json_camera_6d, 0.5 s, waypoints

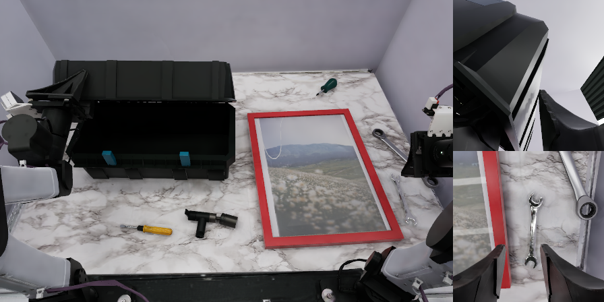R 457 44 703, -2 5 100, 100 -1 2, 40. L -322 -156 651, 3 -93 37, -2 -37 -93, 37. Camera 707, -1 -60 -80
{"right": {"position": [0.457, 0.044, 0.703], "rotation": [-0.009, -0.999, 0.048, 1.000, -0.009, 0.016], "gripper": 0.040}, "left": {"position": [-0.322, -0.156, 0.651], "rotation": [-0.999, -0.022, 0.031, -0.020, -0.371, -0.928], "gripper": 0.037}}

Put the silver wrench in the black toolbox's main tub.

{"right": {"position": [0.476, 0.096, 0.741], "rotation": [0.031, -0.998, 0.050, 0.999, 0.030, -0.019], "gripper": 0.039}, "left": {"position": [-0.321, -0.159, 0.644], "rotation": [-0.999, -0.028, 0.036, -0.024, -0.347, -0.938], "gripper": 0.036}}
